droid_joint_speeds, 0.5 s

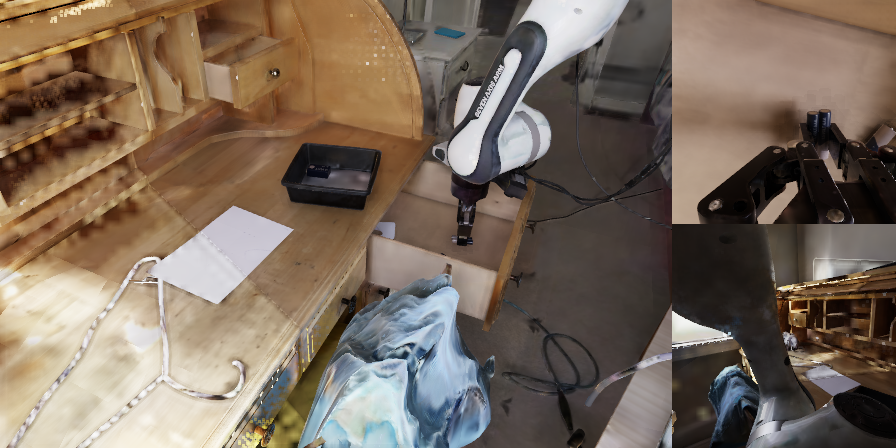R joints -15 46 -2 -119 -1 165 -44, 507 -163 -123, -4 -2 -100, -50 87 0, 19. Camera 148 613 525, 55 -58 -60, -73 -69 0

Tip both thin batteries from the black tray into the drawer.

[-0.01, 0.07, 0.00, 0.04, 0.00, 0.04, 0.00, 0.99]
